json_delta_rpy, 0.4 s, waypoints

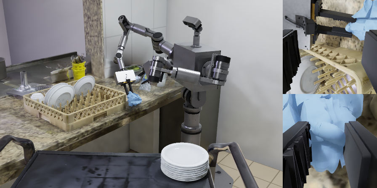R 282 -301 74, -7 64 -76, 99 11 0, 24. L 226 -191 203, 27 -78 -56, -18 53 -83, 50. Camera 928 1741 844, -32 -88 -34, -94 34 0

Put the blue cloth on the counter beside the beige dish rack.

{"right": {"position": {"x": 4.6, "y": -21.2, "z": -6.1}, "rotation": {"roll": 0.2, "pitch": -0.1, "yaw": 0.0}, "grip": 0.00}, "left": {"position": {"x": -0.1, "y": 0.0, "z": -0.1}, "rotation": {"roll": 0.1, "pitch": 0.1, "yaw": 0.0}}}
